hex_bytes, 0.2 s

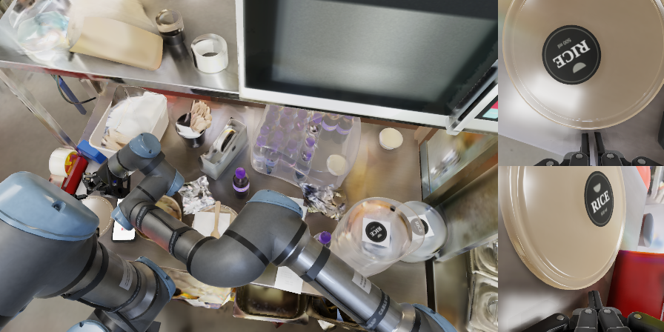R -513 1025 431, -75 64 -18, -62 -77 -13, 0. L -481 1024 259, 3 100 0, 98 -3 21, 8. Camera 1040, 0 89 45, 100 0 0

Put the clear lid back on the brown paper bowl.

80E7F9803800800800FFF80A7FD801800800800E9F
